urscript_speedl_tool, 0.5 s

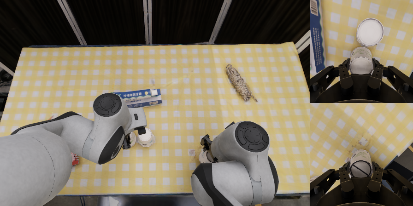R 201 754 97, 0 100 0, 63 0 -78, 56. L -119 795 182, 0 100 -1, 25 -1 -97, 56. Camera 864, -1 93 37, 100 1 0

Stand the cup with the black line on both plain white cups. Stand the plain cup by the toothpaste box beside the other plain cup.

speedl(in_tool([0.000, 0.000, 0.000, 0.00, 0.00, 0.00]), a=5) # right
rq_move(87) # right
speedl(in_tool([-0.001, 0.000, 0.002, 0.01, 0.00, 0.02]), a=5) # left
rq_move(44) # left
